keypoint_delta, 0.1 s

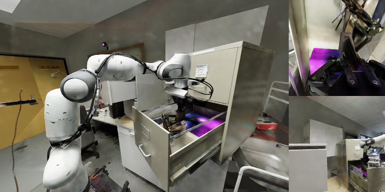R 239 241 586, 12 97 23, -61 -11 79, 21. Camera 639, -1 24 97, 100 5 0

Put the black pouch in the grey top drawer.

R472431493500491532521497495
